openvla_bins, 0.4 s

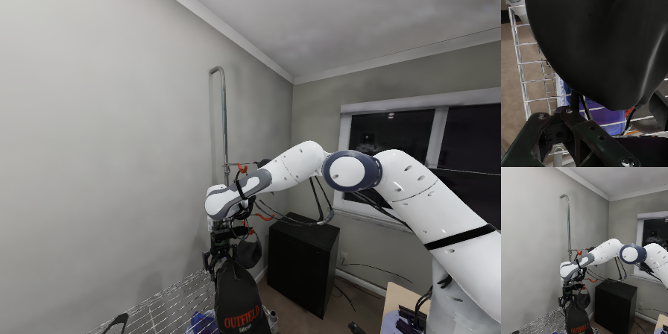R -109 419 609, 11 97 -21, -83 -2 -56, 70. Camera 633, 0 -99 -16

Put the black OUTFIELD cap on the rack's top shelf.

123 159 133 130 128 129 146
